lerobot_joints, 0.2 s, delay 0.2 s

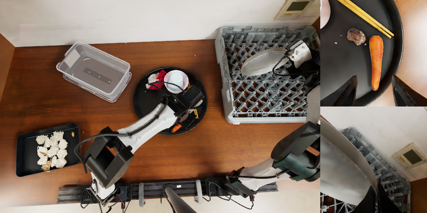R joints -39 103 84 -13 -40 -62, 461 -481 272, 91 9 -41, 34 -73 59, 3. L joints -49 110 83 -45 -3 -3, 286 -77 110, 23 -22 -95, -72 -69 -1, 47. Camera 26 34 897, 36 -2 -93, -5 -100 0
{"right_j1.pos": -38.6, "right_j2.pos": 103.5, "right_j3.pos": 83.9, "right_j4.pos": -13.4, "right_j5.pos": -39.9, "right_j6.pos": -62.5, "right_grip.pos": 4, "left_j1.pos": -48.9, "left_j2.pos": 109.8, "left_j3.pos": 83.3, "left_j4.pos": -44.7, "left_j5.pos": -2.6, "left_j6.pos": -2.7, "left_grip.pos": 50}

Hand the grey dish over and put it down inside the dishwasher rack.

{"right_j1.pos": -44.1, "right_j2.pos": 107.0, "right_j3.pos": 87.7, "right_j4.pos": -10.1, "right_j5.pos": -43.5, "right_j6.pos": -65.8, "right_grip.pos": 0, "left_j1.pos": -49.3, "left_j2.pos": 111.1, "left_j3.pos": 83.5, "left_j4.pos": -45.0, "left_j5.pos": -2.5, "left_j6.pos": -2.6, "left_grip.pos": 51}
